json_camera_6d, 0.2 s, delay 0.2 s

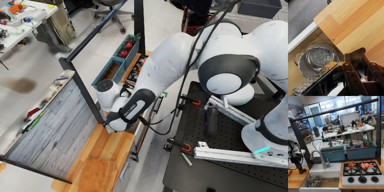R -149 173 898, 1 63 78, -87 39 -30, 22. Camera 1021, 0 -56 -83
{"arm": {"position": [-0.149, 0.173, 0.898], "rotation": [0.490, 0.674, -0.552, -0.871, 0.389, -0.299], "gripper": 0.022}}

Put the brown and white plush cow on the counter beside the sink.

{"arm": {"position": [-0.169, 0.203, 0.892], "rotation": [0.449, 0.702, -0.553, -0.894, 0.350, -0.281], "gripper": 0.000}}
